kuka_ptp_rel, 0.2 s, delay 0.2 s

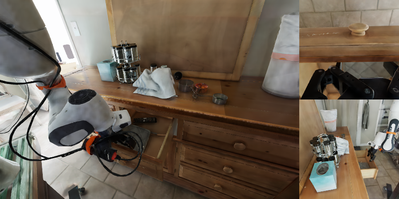R joints -40 34 13 -151 -20 195 -35, 425 -119 -144, 26 11 -96, -42 91 -1, 88. Camera 301 -504 342, 52 67 -53, 76 -64 -7

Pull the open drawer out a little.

PTP_REL {A1 -0.80, A2 0.06, A3 -0.01, A4 -0.56, A5 -0.06, A6 0.57, A7 -0.06}
